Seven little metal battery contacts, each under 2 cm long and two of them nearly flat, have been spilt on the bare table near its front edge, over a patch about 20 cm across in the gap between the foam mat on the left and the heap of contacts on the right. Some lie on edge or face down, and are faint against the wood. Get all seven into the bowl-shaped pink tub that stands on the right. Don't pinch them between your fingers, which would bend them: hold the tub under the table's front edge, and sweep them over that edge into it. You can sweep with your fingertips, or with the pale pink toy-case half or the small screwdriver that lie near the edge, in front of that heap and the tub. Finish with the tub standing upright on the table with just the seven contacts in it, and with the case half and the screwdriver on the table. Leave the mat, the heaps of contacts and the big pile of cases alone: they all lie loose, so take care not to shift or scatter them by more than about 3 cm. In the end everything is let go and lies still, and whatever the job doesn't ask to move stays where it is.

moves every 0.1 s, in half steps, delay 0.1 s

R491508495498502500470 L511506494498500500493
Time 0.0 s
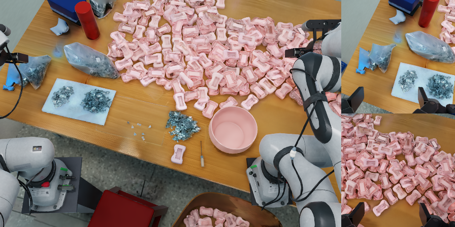C567 R625728407498587548600501503090e611685256 L362732399499590543600500502089e380684252

R483514492496506503470 L523510491498502500493
R466528485495512505472 L548520481496502501494
R450540477491518505489 L573528472494502501500
R431552469489522508500 L605538457492504499500
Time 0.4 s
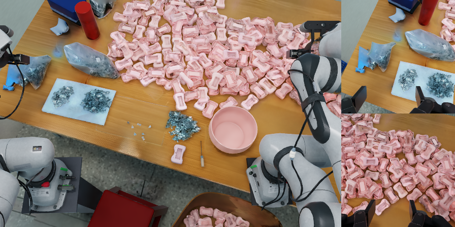C567 R623731406499589546600502500060e611685256 L365735398497591541600502501082e380684251

R420560461487526510500 L628544446492506497500
R415564455487530510500 L644550434494508497500
R415566451487532512500 L652554429494508497500
R416564449487532512500 L655558424494506497500
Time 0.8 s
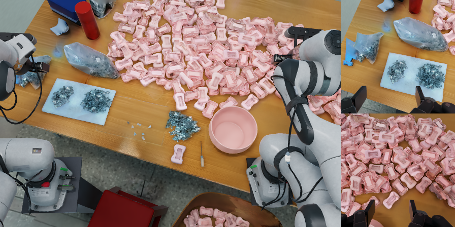C567 R611742402500592538599505487060e609685256 L384743392498594535600503498082e377686249

R418564449487532512500 L653562424492506497500
R418564449489532512500 L653562424490506497500
R418564451489532510500 L651562425490506497500
R420564450489532510500 L651564427488508498500
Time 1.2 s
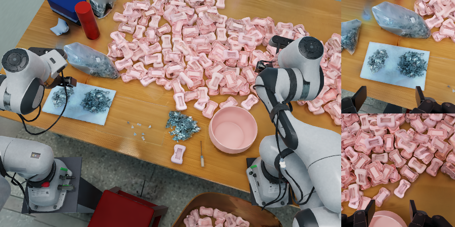C567 R598752395501595531596508472060e608686255 L407753382499595531600503495082e371689247

R421564452487532510500 L654566428486508498500
R421566454487532510500 L656570434484508498500
R419568457485532510500 L661570437481506497500
R417570457483530510500 L667570439479506497500
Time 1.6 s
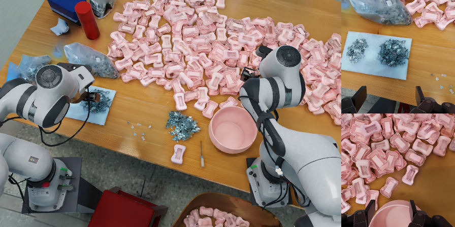C567 R586762389501597525590510458060e609686255 L427762372499596527600504491082e368684252

R416572461482530513500e488468528 L671568436479506497500
R414574463482530513500e483462537 L675570436477508497500e572404609
R415574467484532512500 L677570433477508497500
R417572469485532510500 L675570434477506497500
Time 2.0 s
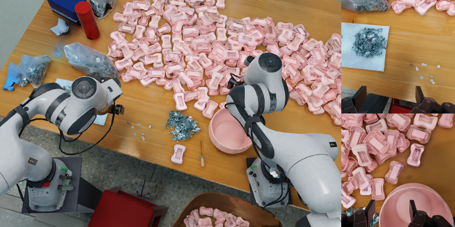C567 R574772382498599516582510444060e608683258 L450773363499598520599504486082e374673264

R415570469485532510500 L673568436477504497500
R420562473485528510500 L673568438475504495500
R426552476485524510500 L673566438475504495500
R439536484489518510500 L671566440475504497500
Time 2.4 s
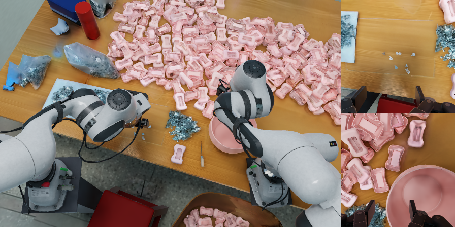C567 R565782377497599510574509433060e606678264 L473783353499599514598503483082e388665280

R448526489491514507500 L637564453480504501500
R461514495495510507500e481484523 L624542459479504497500
R471506498497508505500e483494510 L593514471481502491500
R480500503499506504500 L589500476484502488500
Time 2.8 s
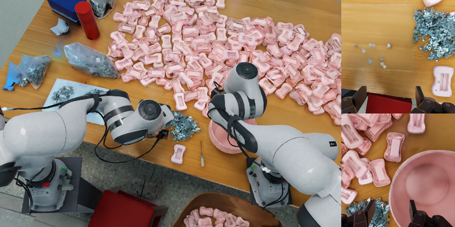C567 R560786375495600506571508430060e605674268 L489793346497600507598505480082e400661300

R487496508500506502500 L580512477489502491500e561524486
R489496508500506502500 L598542466494502497500e608556420
R489496508500506502500 L603574459498504502500
R491496507 L601602468505506509500
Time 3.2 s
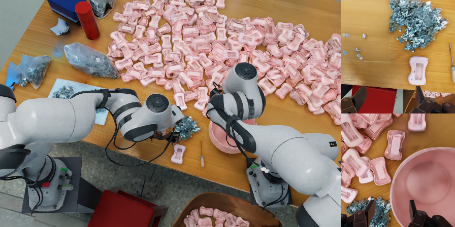C567 R559786375494600506570508429060e604674268 L503793339505600496598494481082e407664304

R495498505 L584612478510504513500
R496498501e487508494 L573606486510504511500
Re489508493 L558580494507504507500
L546554498
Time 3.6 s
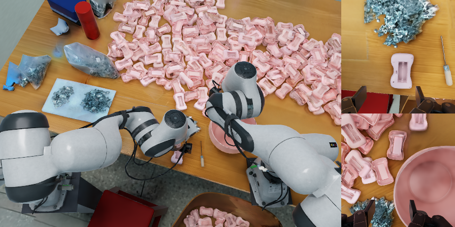C567 R558786376494600507569509428060e602674268 L513808334501600500598499479082e422673293

R501500496 L533526502
R502498498 L523510503
L515502504
L512502502
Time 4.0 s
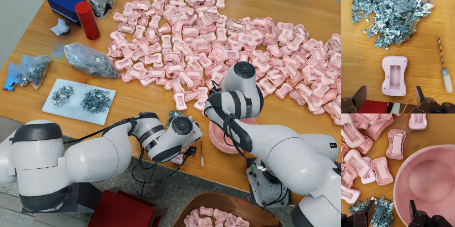C567 R558786376494600506569508428060e601675268 L515811334500600502598500479082e427678290

L510504501
L508504501
L506506503
L505506503
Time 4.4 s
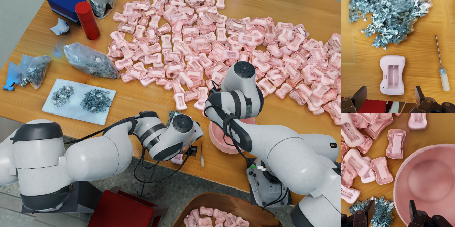C567 R558786376494600506569508428060e601675268 L516811334500600499598499478082e428678290

L503506504
hold
hold
hold
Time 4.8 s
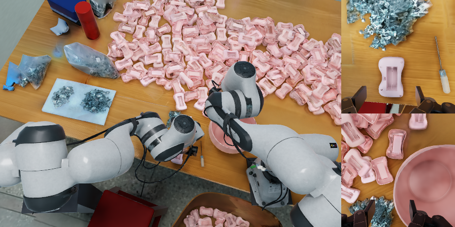C567 R558786376494600506569508428060e601675268 L517812334500600500598500478082e429679290

L498496498
L498496498
L498496498
L498496498
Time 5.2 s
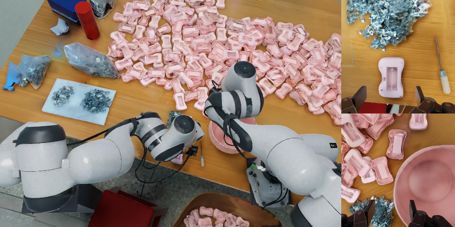C567 R558785376494600506569509428060e601675268 L517812334500600500598500478082e429679290

L498496498
L498496498
L498496498
L498496498
L498496498
L498496498
L498496498
L497496496
L497496496
L497498496
L498500498
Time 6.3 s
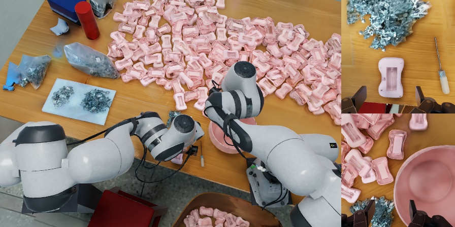C567 R558785376494600506569509428060e601675267 L517811334500600500598500478082e429679290

L496500499
L496502499
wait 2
R500510502500500500485 L496508503500500500485
R501518504500500500485 L497516506500498500485
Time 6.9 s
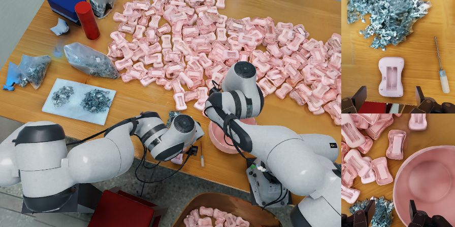C567 R558786376494600506569508428059e601675267 L517812334500600500598500478081e428679290

R501534506500500500486 L499528510500498500487
R499546510 L502538512
R497556508 L506544513
R493560507 L510550515
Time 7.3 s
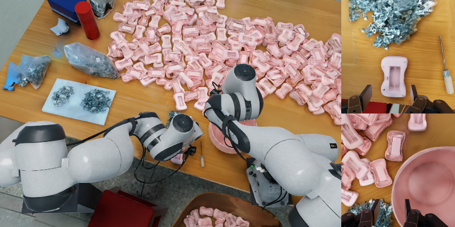C567 R559790376495600508569509428045e599675269 L515813334499600498598500479067e429679290

R490560503e476456572 L512548516
R488558502e476458576 L514546516
R488548502 L516542516
R488540502 L518538516
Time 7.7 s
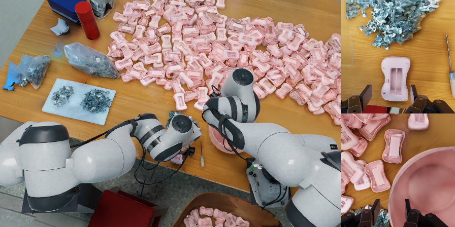C567 R560797377495600508569509428045e596671275 L514818334499600498598501479067e431681290

R486528500 L518532516
R486518500 L518526516
R486512500 L520522515
R486508500 L520522513
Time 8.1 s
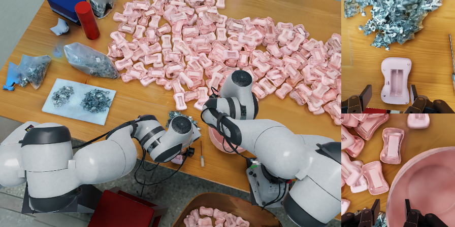C567 R560799377495600507569508428045e595670277 L514819334499600498598501479067e431682290

R486508500 L520522513
R486508500 L518520514
R486508500 L514516510
R486506498 L511508507
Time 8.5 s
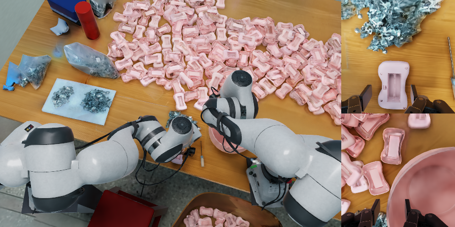C567 R560800377495600507569509428045e595669279 L516821336500600499598500479067e433683290

R488504498 L506502501
R490500499 L502496498
R494496501 L499494496
R498496502 L497494496
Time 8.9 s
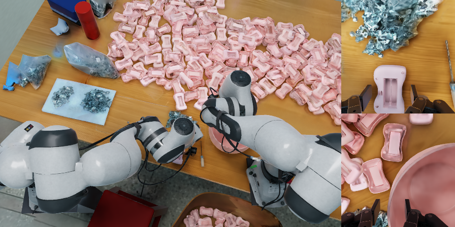C567 R558801377494600506569508428045e595667282 L517822336500600500598500479067e434685289

R500496502 L495494497
R502496502 L495494497
R504496501 L495494497
R504496501 L495494497
R504496501 L495494497
R504498501 L495494497
R504498501 L495494497
R504498499 L495496497
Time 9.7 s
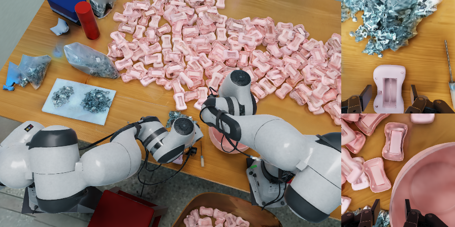C567 R558801377493600506569509428045e595667282 L517822336500600500598500479067e434685289

R504498499 L494496499
R504498499 L494498499
R504498499 L494500499
R504498499 L494500501
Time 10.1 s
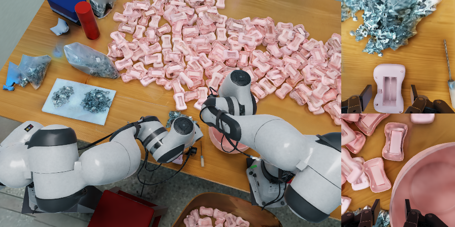C567 R558801377493600506569509428045e595667282 L517821336500600500598500479067e434684290

R504498499
R504498499
R504498499
R504500497
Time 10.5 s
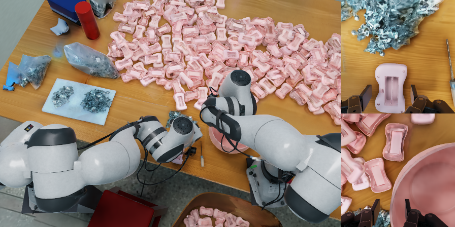C567 R558800377493600506569509428045e595667282 L516821336500600499598500479067e434684290

R504500497
R504502497
hold
hold
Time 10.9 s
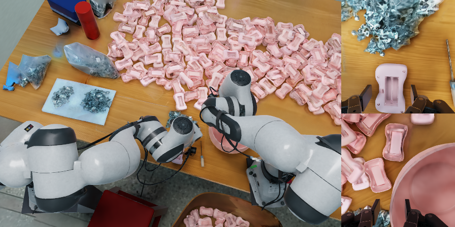C567 R558800377494600506569509428045e595668281 L517821336500600500598500479067e434684290

hold
hold
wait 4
R498500500502500500460 L500502500500500500464
R500500500502500500460 L500502500500500500464
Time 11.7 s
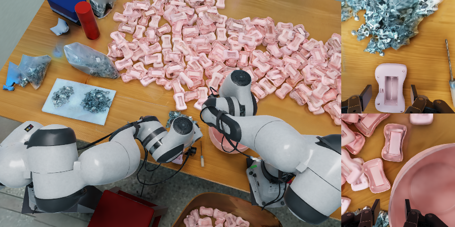C567 R558800377494600506569508428043e595668281 L517821336500600500598500479066e434684290

R500500500502500500460 L500502500500500500466
R500500502502500500473 L500502500500500500482
R500500502502500500489 L500502500500500500489
R500500502502500500493 L500502500500500500490
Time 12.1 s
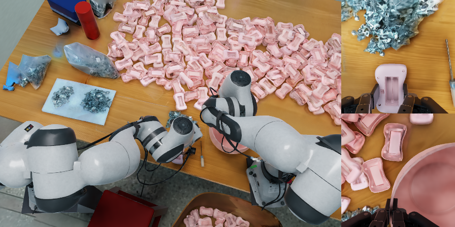C567 R558800377494600506569508428007e595668281 L516821336500600500598500479042e434684290

R500500502502500500493 L500502500500500500490
R500500502502500500493
hold
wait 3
R500486502 L500486500
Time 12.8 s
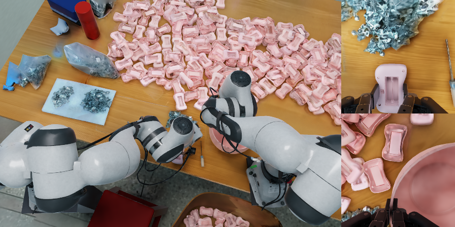C567 R558800377494600507569509429007e595668280 L516821336500600500598500479042e433684290

R498474500 L500472500
R498458500 L493450505500508500490
R499448496 L483428508500514500490
R497436494 L462428515500526502490
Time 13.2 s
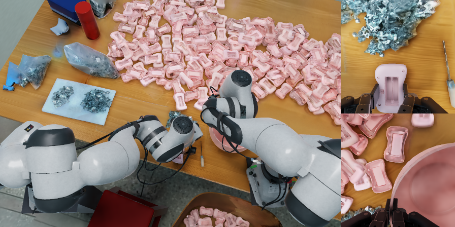C567 R559796377494600508570510429007e597671275 L517816337501600501597500475042e431681290

R493428491496500501493 L446436522498536502490
R479424479496494501493 L425456528496548503490
R465424468496488501493e525548432 L412472536496558503490
R444438445496476501493e536544439 L405482545498566500490
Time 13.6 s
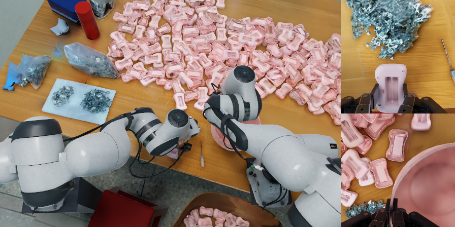C567 R557789376493600507572510431007e601675268 L509811342499600500590501457042e425675294

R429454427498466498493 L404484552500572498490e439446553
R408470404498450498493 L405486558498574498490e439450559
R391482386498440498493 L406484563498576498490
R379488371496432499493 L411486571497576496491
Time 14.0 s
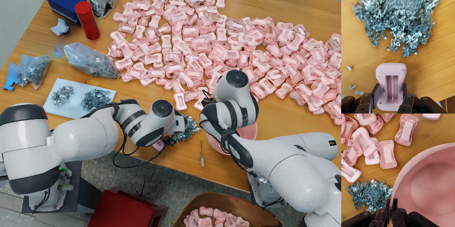C567 R546784364493599507584510447007e608680261 L493811351498600501568502427030e419669300

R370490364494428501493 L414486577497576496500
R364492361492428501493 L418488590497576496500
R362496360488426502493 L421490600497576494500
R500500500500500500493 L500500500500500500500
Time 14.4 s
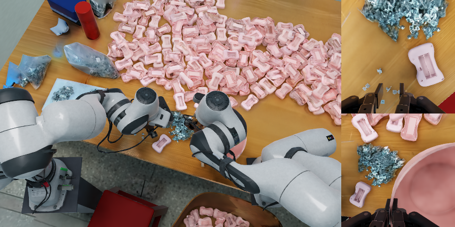C567 R530783345493599509598509481007e616681259 L479811364498600500535501406032e414666308

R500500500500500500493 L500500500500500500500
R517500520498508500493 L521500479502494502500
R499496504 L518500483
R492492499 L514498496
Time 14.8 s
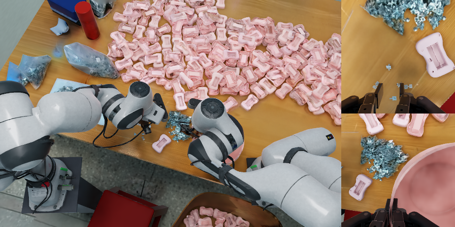C567 R531784345494599510598508479007e617682259 L478811363498600498534499406032e412665311

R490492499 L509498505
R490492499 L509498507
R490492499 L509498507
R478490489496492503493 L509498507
